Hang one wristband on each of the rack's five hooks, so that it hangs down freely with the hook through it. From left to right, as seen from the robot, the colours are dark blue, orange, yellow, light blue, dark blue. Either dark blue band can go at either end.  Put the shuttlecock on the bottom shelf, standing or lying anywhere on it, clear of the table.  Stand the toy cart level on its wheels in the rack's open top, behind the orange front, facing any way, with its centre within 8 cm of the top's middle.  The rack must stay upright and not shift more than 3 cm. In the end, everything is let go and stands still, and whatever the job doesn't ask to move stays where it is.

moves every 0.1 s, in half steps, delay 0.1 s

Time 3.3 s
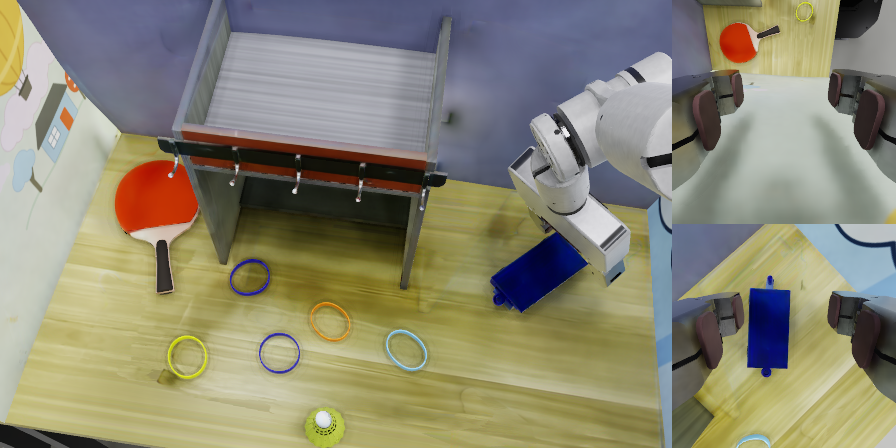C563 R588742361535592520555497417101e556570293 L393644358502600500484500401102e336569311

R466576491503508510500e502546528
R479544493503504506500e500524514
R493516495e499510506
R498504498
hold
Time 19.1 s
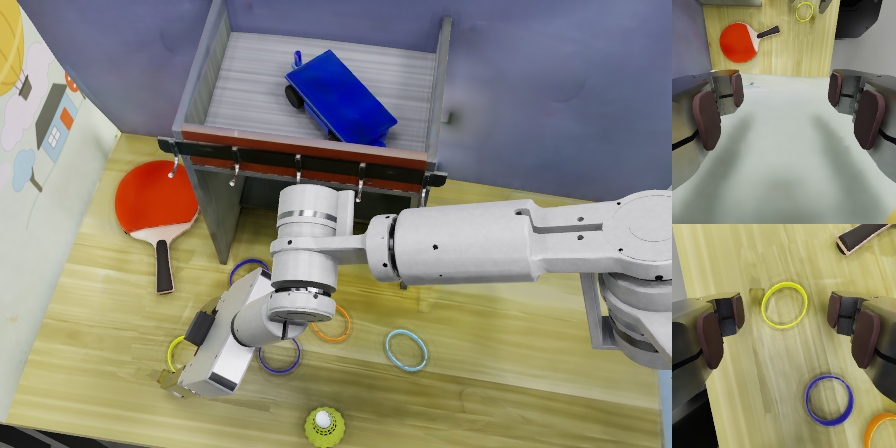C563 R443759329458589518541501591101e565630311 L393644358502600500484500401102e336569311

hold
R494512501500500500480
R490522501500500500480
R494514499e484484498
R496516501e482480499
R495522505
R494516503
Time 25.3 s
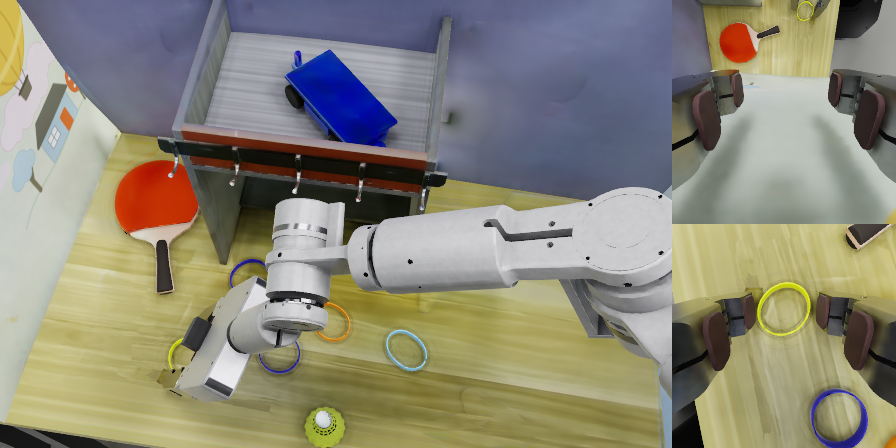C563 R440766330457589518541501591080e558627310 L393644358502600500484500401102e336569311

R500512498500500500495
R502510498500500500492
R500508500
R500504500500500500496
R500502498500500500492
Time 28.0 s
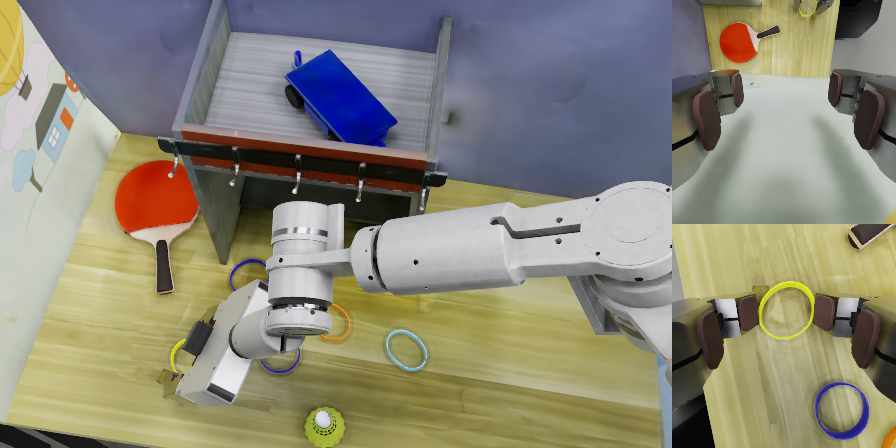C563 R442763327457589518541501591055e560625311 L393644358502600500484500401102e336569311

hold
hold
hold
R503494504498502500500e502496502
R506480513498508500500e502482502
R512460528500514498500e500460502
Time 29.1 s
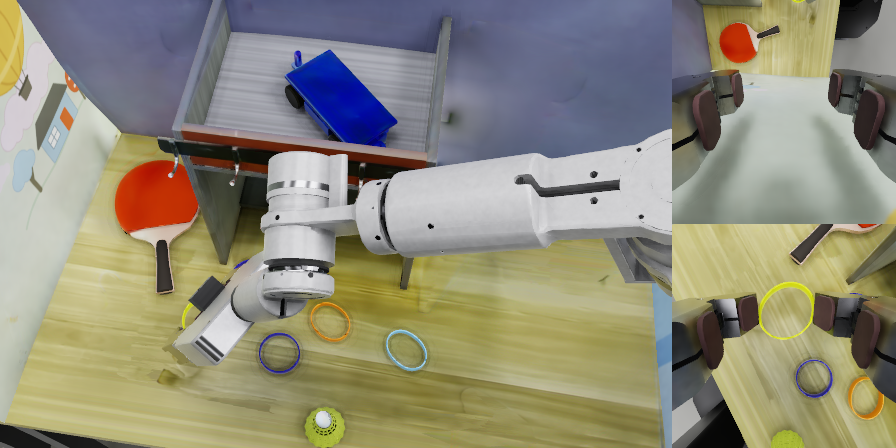C563 R449743338464589526565504576055e560603309 L393644358502600500484500401102e336569311

R545384542500544502500e494380462
R548378535503546504500e493374451
R555378530505548503500e489376437
R556384520505548503500e487384429
R556390510507548505500e486394421
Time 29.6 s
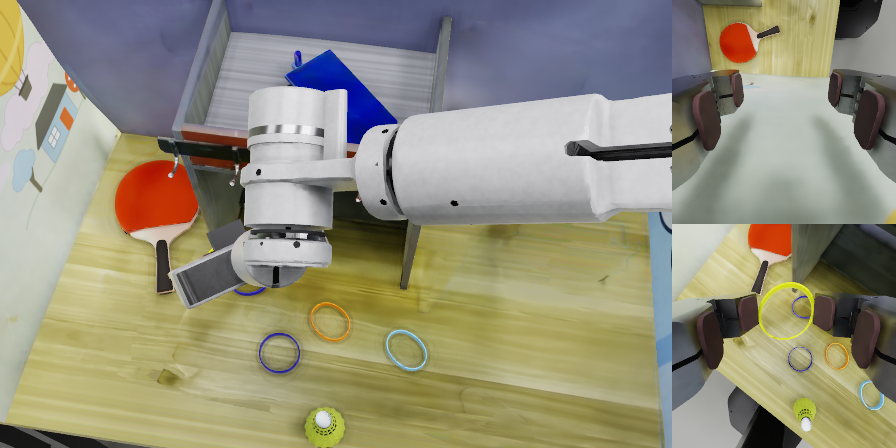C563 R462712347476589540592507539055e558572297 L393644358502600500484500401102e336569311

R557394504509546507500e485402415
R556404498509544507500e485414411
R554414494509542507500e483426412
R547426493509538507500e486442419
R543438492509532507500e487454429
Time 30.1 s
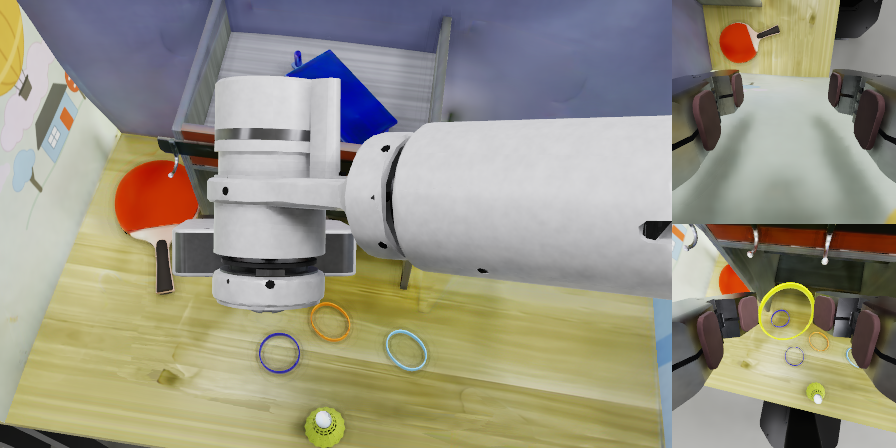C563 R479686346492584554599513494055e555548274 L393644358502600500484500401102e336569311

R535450491509524505500e491464439
R527464494507518503500e493476453
R514478498505510503500e496486472
R506492499e499496490
hold
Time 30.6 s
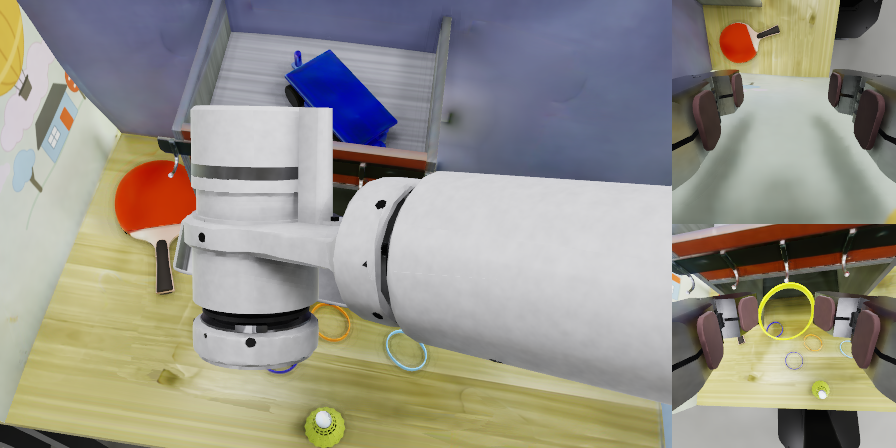C563 R485678344498581558596517480055e553541263 L393644358502600500484500401102e336569311

hold
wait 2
R499502508
R499504518
R497504521
R499506520
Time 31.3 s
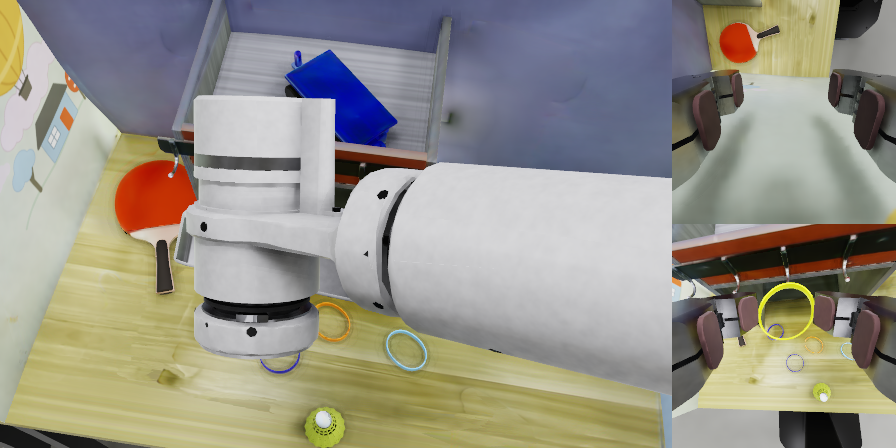C563 R484678346497581559596518480055e553542264 L393644358502600500484500401102e336569311

R499506520
R501506520
R499506520
R499504520
R500514512
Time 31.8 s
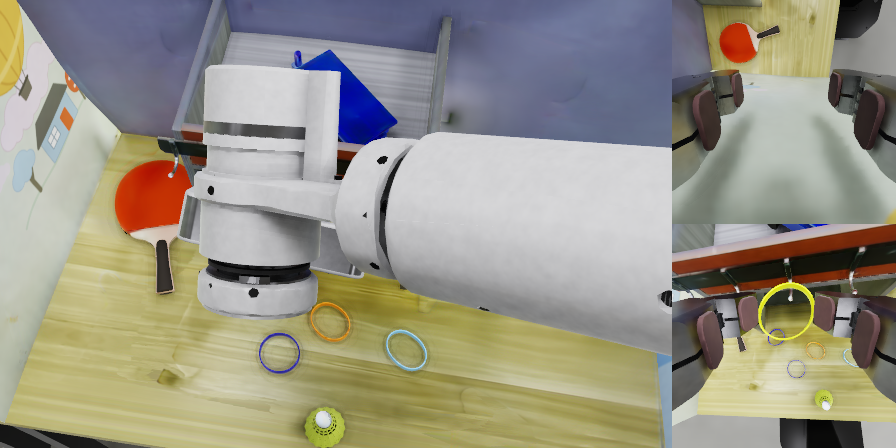C563 R484679352497581559596518480055e553544267 L393644358502600500484500401102e336569311

R501526506
R502520502
R500514502
R499516504e499514520
R499516506e502516524
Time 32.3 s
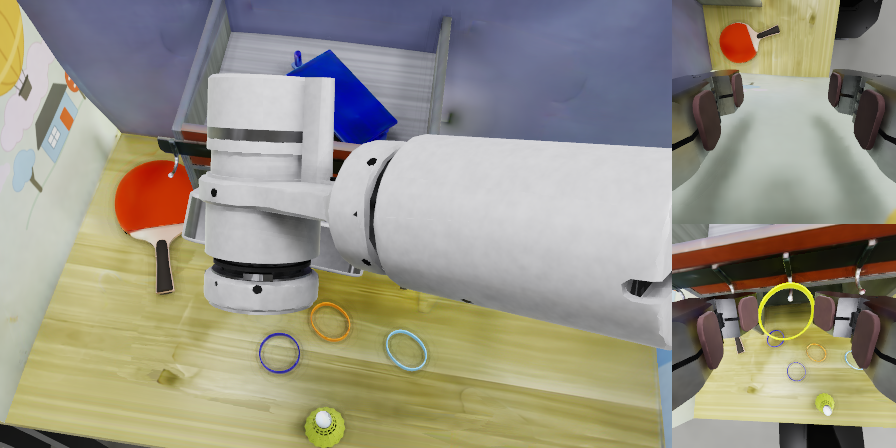C563 R484684354498581559596517480055e551546270 L393644358502600500484500401102e336569311

R499518504
R499522506
R497524509
R499514504
R500504500500500500523e504510516
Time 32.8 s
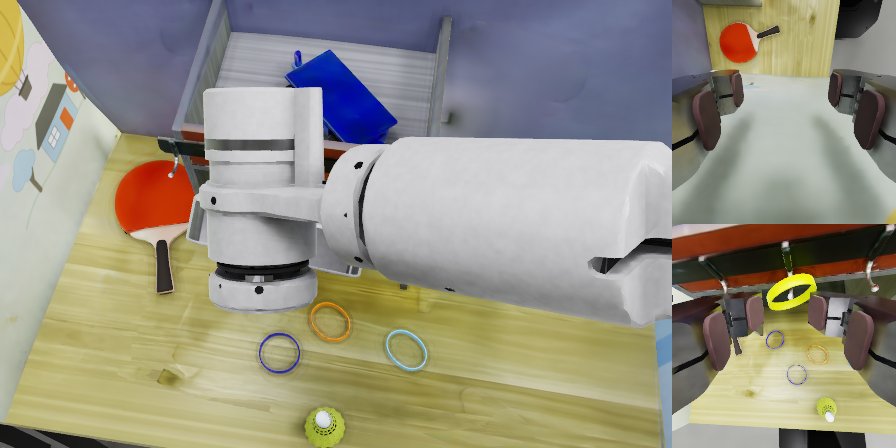C563 R484689355497581559596517480051e550549274 L393644358502600500484500401102e336569311

R500498498500500500524e509508517
R496492488498500500510
R498484484
R496480484
R496480484
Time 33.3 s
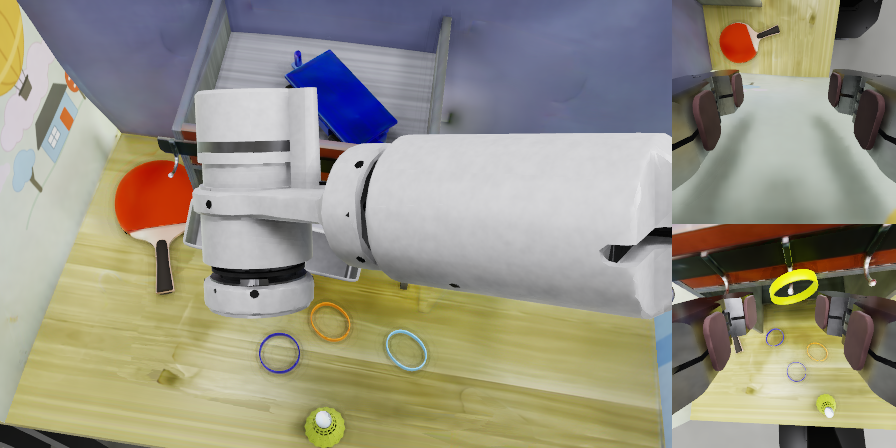C563 R484687353498581558596517480077e552549275 L393644358502600500484500401102e336569311

R498480484500500500526
R498478484500500500524
R495478482500500500507
R495478482
R497488492
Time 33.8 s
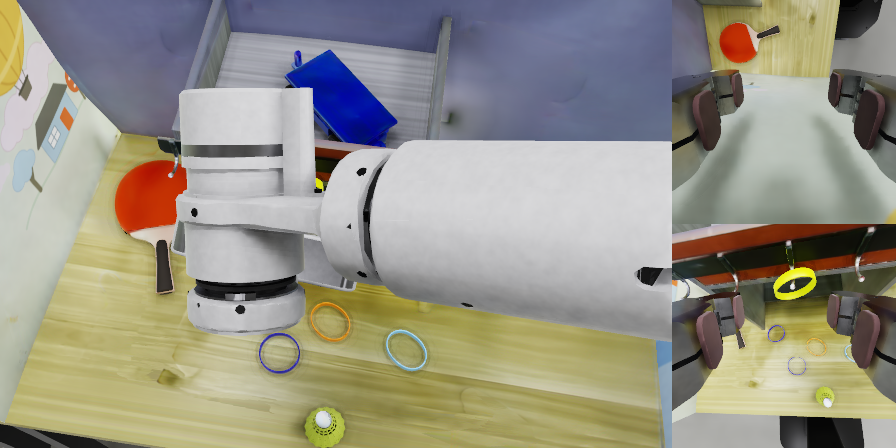C563 R483682349498582558596517480101e553547272 L393644358502600500484500401102e336569311

R500496498
hold
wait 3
R500510500500496498500e501506508
R498538498495486493500e509522535
R495574495486474488500e520546570
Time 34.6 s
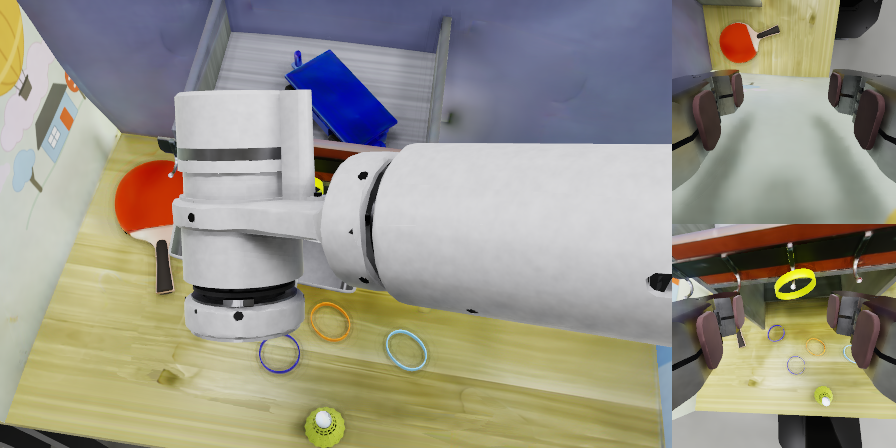C563 R482683348497582557598514485101e554550276 L393644358502600500484500401102e336569311

R494604487482464485500e528570593
R495628479480458485500e534592604
R493638467480456485500e533608600
R496636458480458487500e529614589
R495626452482462490500e529608571
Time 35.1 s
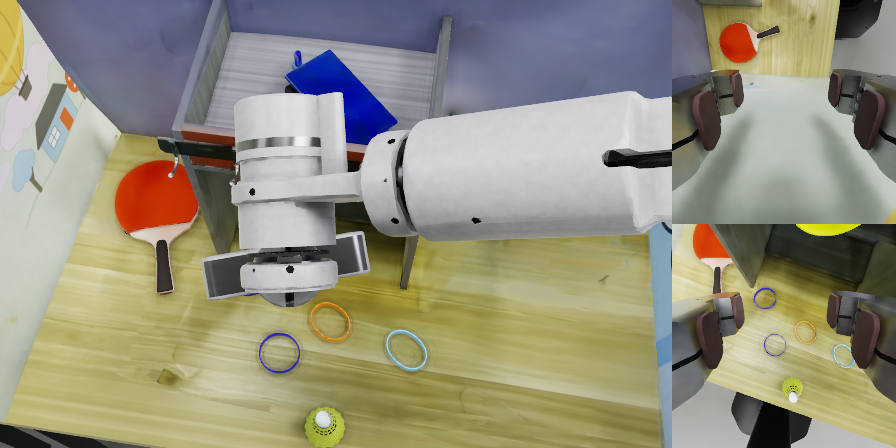C563 R481715342491591539597500523101e561570297 L393644358502600500484500401102e336569311

R494602458485470494500e521590549
R496562470491482497500e512554527
R500524486496494501500e506522511
R499504494
hold
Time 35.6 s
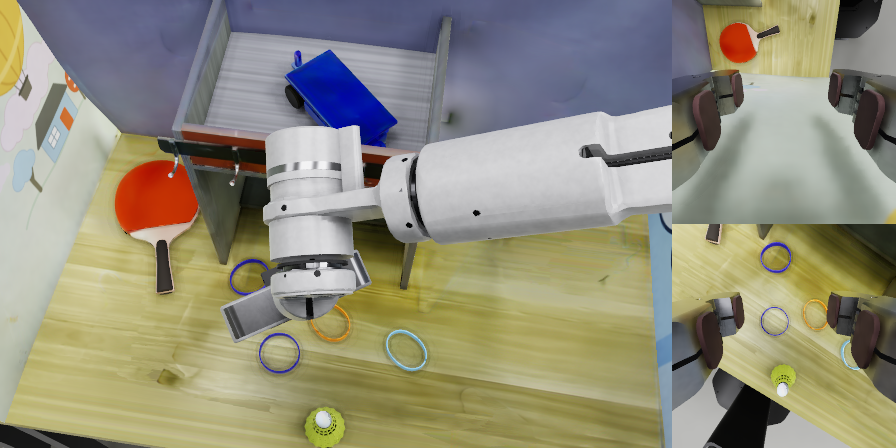C563 R480729336488594531593499538101e565585306 L393644358502600500484500401102e336569311

hold
hold
R500518500500496498500e499514504
R495558495498484498500e503554520
R489604481493474497500e511596531
R491628467490468498500e513618530
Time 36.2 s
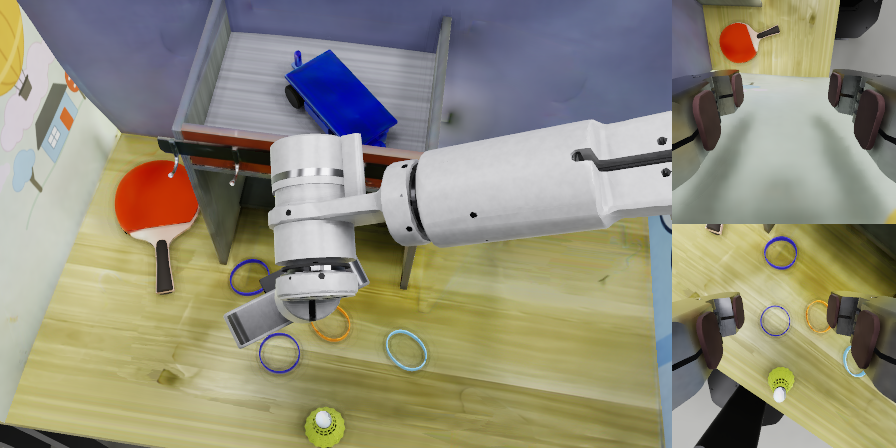C563 R479740335486595528587499548101e566594309 L393644358502600500484500401102e336569311

R494624458490470498500e513614522
R499586466493482497500e506580511
R497536482496494501500e501534504
R501508494
hold
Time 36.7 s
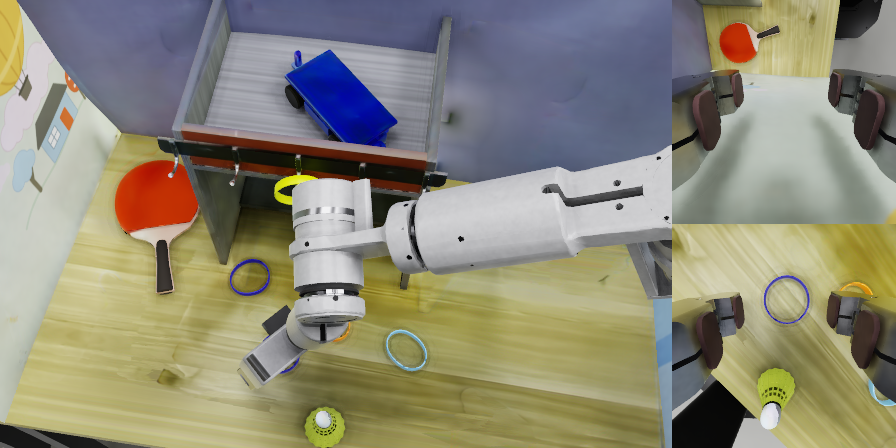C563 R478759329483596521579501561101e567612312 L393644358502600500484500401102e336569311

hold
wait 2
R498508502500500500480
R495516507500500500480
R495520507
R494520503
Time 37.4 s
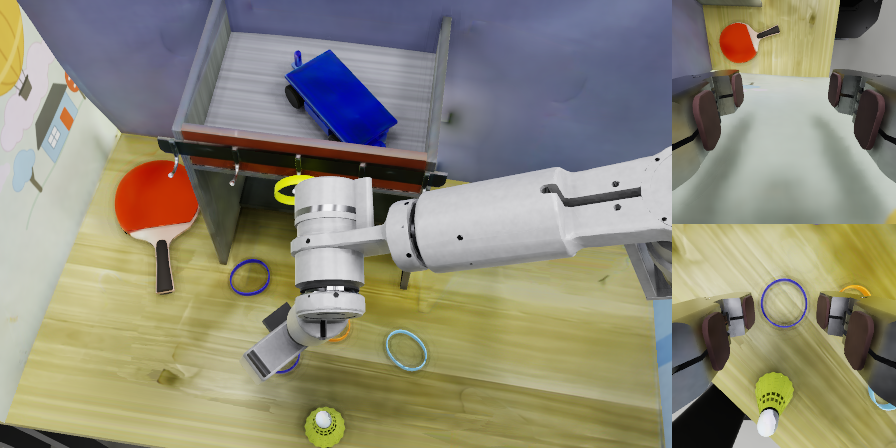C563 R478760330483596521579501561082e567613313 L393644358502600500484500401102e336569311

R495520505
R495518505
R495516505
R493516507
R497516505500500500493
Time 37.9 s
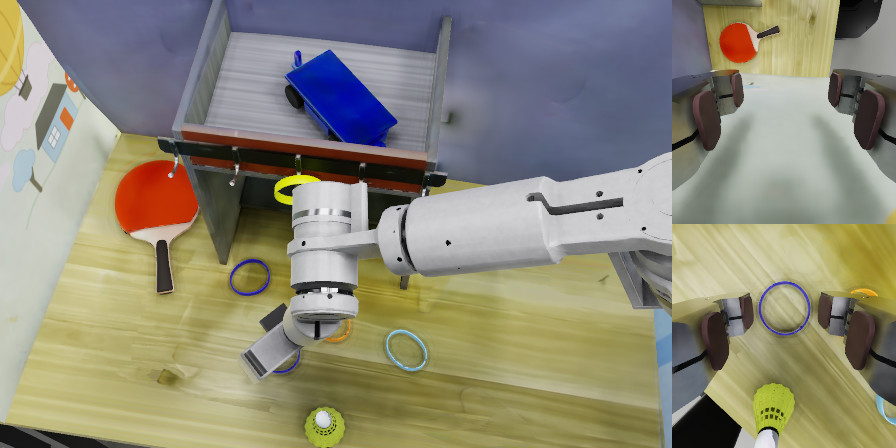C563 R476765332483596521579501561082e565617312 L393644358502600500484500401102e336569311

R500514498500500500495
R500510498500500500496
R500506500
R500504500500500500495
R500502500500500500495
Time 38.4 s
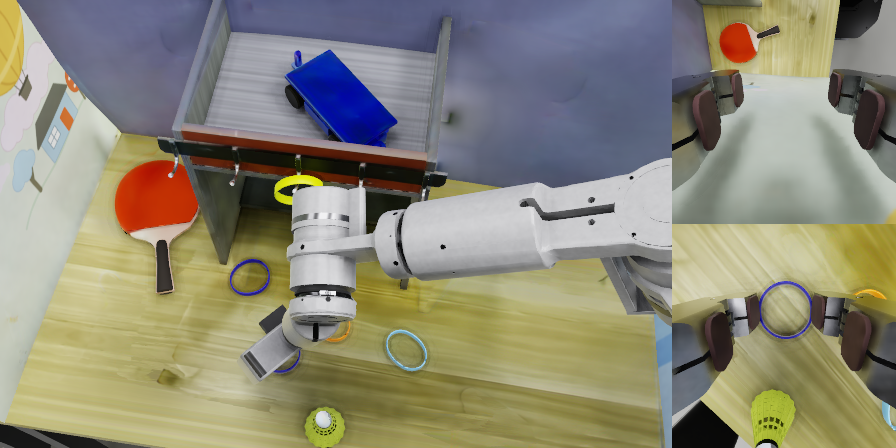C563 R476768332483596521579501561064e565619312 L393644358502600500484500401102e336569311

R500502500500500498496
R500502500500500498493
R498500500500500500508
hold
hold
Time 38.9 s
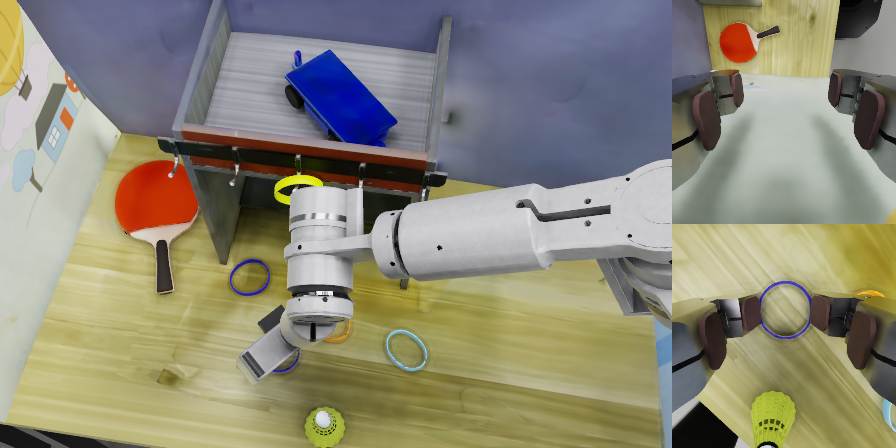C563 R476768332483596521579500561055e564619312 L393644358502600500484500401102e336569311

hold
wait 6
R500498498
R500496500
R502488498
R503482495
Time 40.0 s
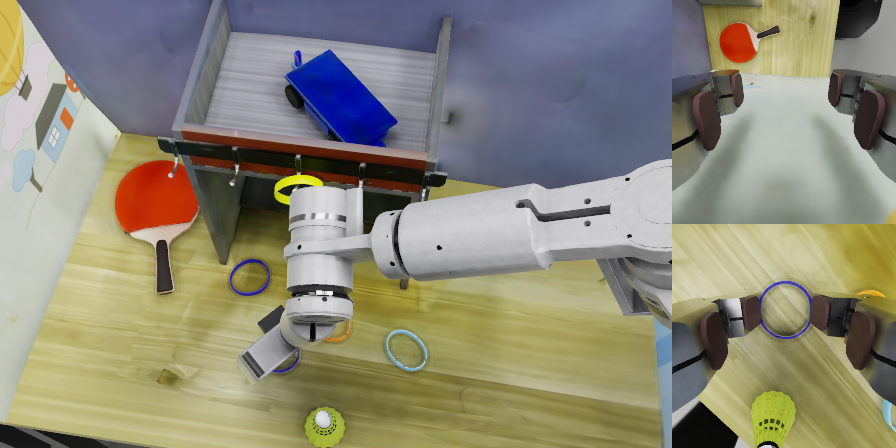C563 R476768332483596521579500561055e564619312 L393644358502600500484500401102e336569311

R506480497
R506480497
R503478495
R503478495
R502486498
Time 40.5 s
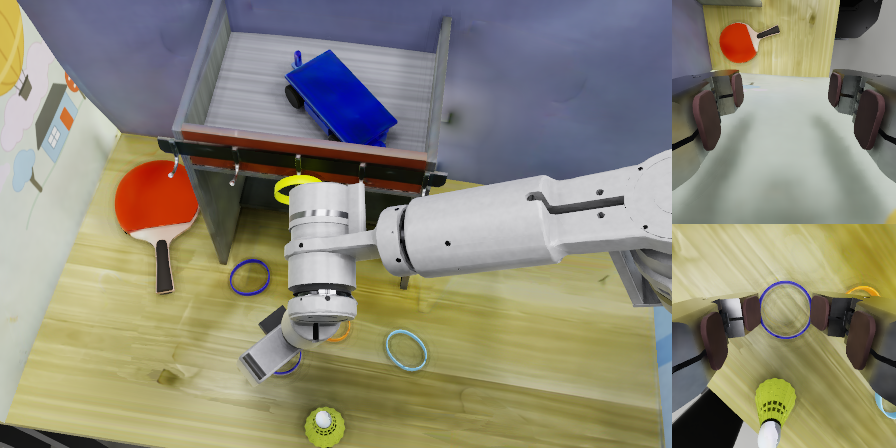C563 R477763330483596521579500561055e565615312 L393644358502600500484500401102e336569311

hold
hold
hold
R499492504500502502500e502490500
R490470514501508506500e500468498
R479438525501516510500e495438493
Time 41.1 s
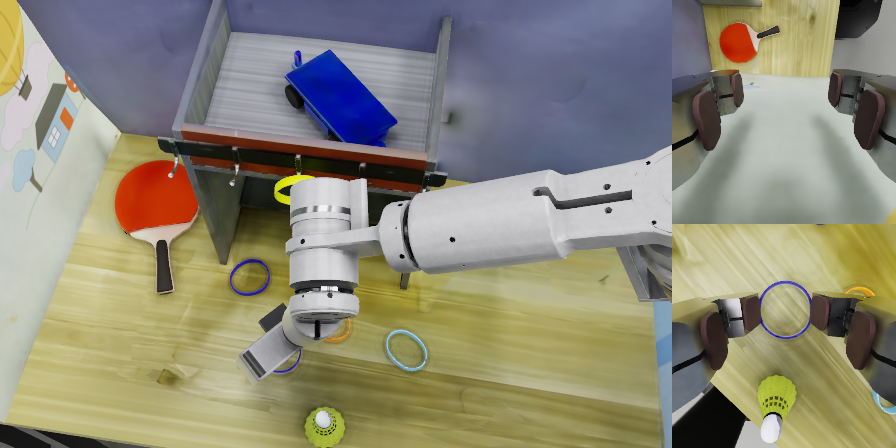C563 R476760331482596521580502560055e566611312 L393644358502600500484500401102e336569311

R469408537502524514500e492410485
R460384544503530518500e488390475
R455366549505534519500e484376462
R449352548506538523500e480368446
R448348544506540525500e480368434
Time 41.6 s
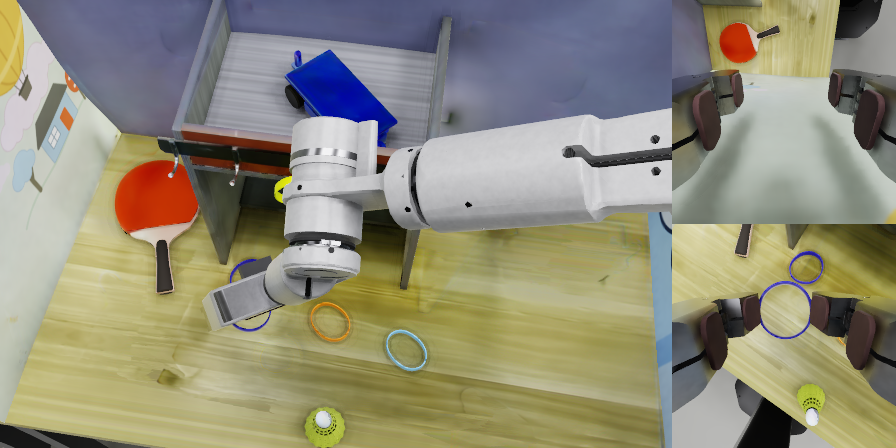C563 R466732340474592528592516535055e564586305 L393644358502600500484500401102e336569311

R448344542504540528500e478374422
R447348536504538530500e479384414
R450352534506536527500e479398410
R457370525506530525500e479418414
R462390520506524523500e483436424
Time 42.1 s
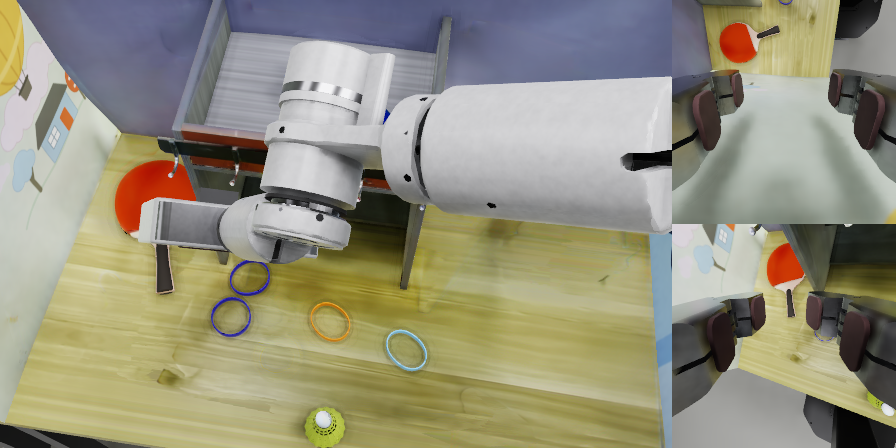C563 R451692349463583542591541501054e558556285 L393644358502600500484500401102e336569311

R476416516505518518500e487456441
R485452510503510510500e493476465
R497482505e496492486
hold
hold
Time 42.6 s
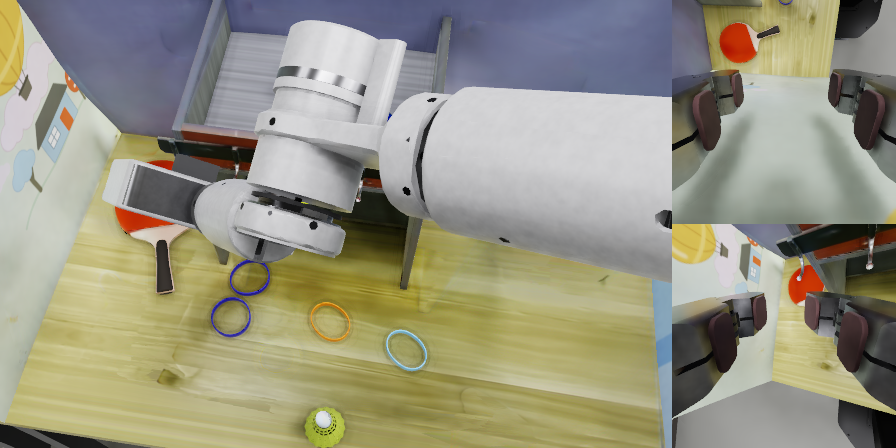C563 R445678351459577549586551492056e556547274 L393644358502600500484500401102e336569311

hold
hold
hold
hold
hold
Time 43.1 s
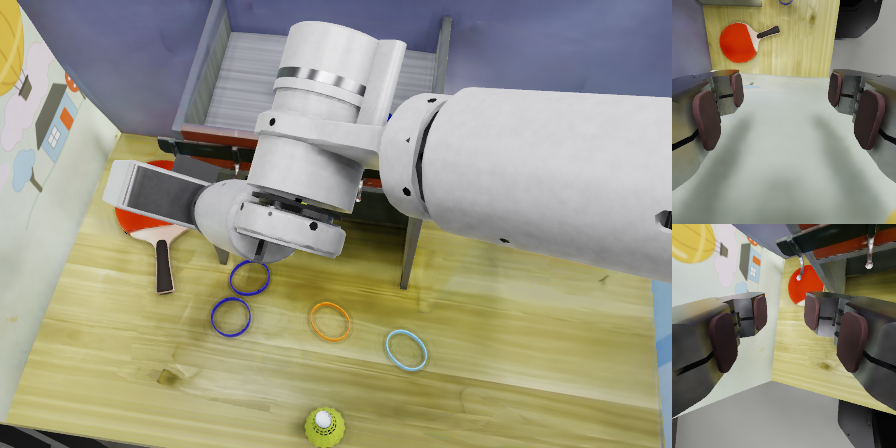C563 R445678351459577549586551492054e556547274 L393644358502600500484500401102e336569311

hold
hold
hold
hold
hold
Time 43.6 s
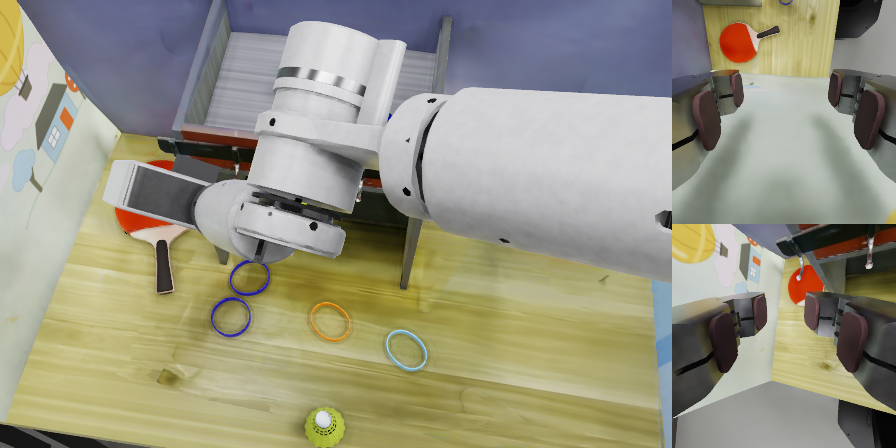C563 R446678351459577549586551492054e556547274 L393644358502600500484500401102e336569311

hold
hold
hold
hold
hold
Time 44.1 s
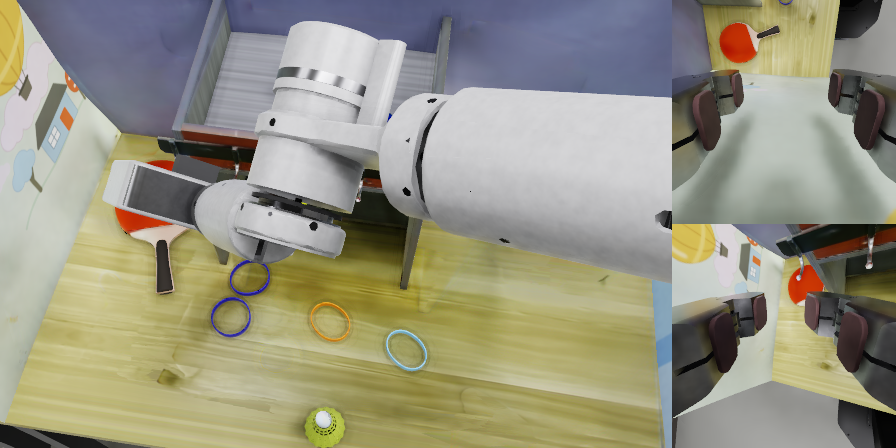C563 R446678351459577549586551492055e556547274 L393644358502600500484500401102e336569311

hold
hold
hold
hold
hold
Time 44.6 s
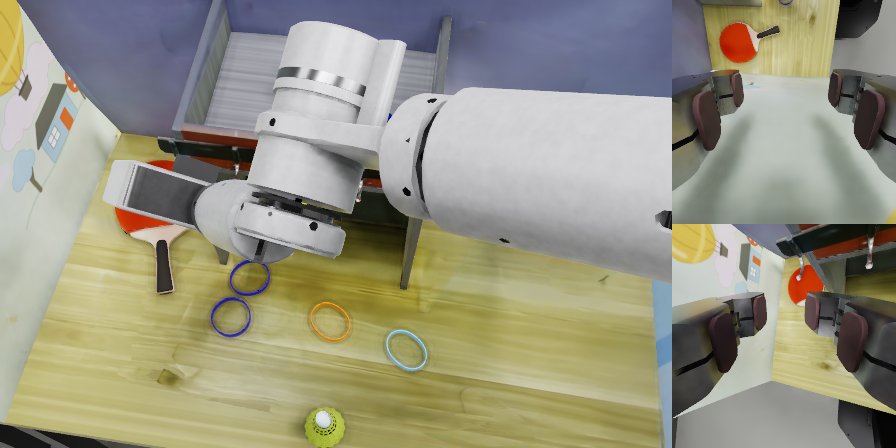C563 R446678351459577549586551492055e556547274 L393644358502600500484500401102e336569311

hold
hold
hold
hold
hold
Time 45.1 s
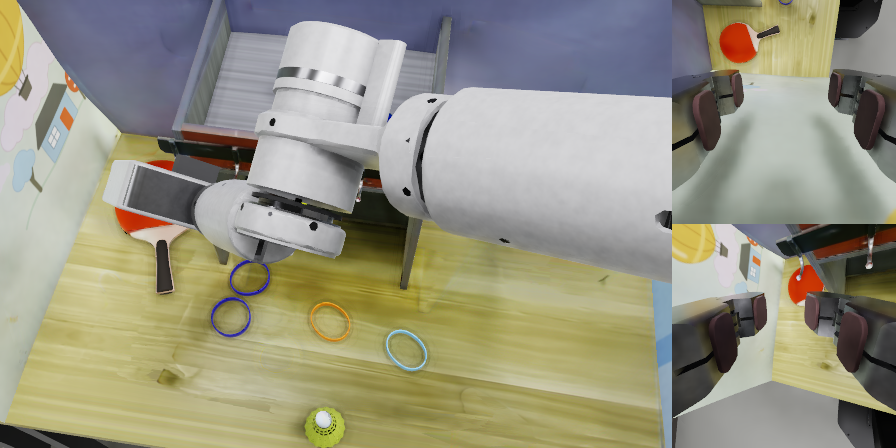C563 R446678351459577549586551492054e556547274 L393644358502600500484500401102e336569311

hold
hold
hold
hold
hold
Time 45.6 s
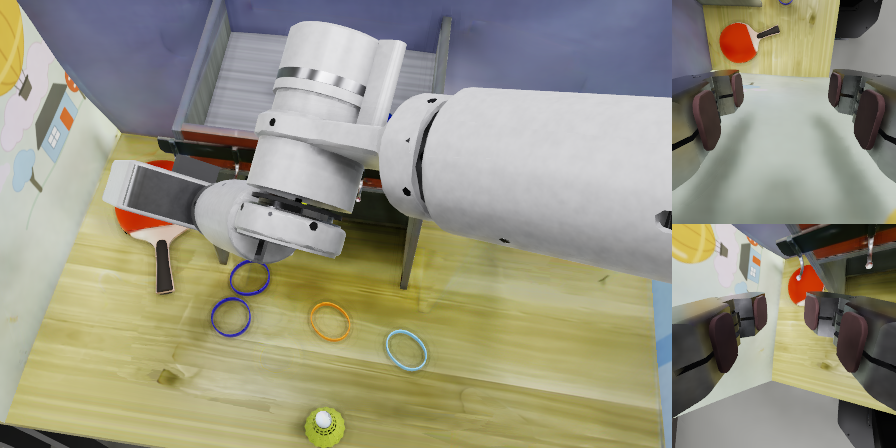C563 R446678351459577549586551492054e556547274 L393644358502600500484500401102e336569311

hold
hold
hold
hold
hold
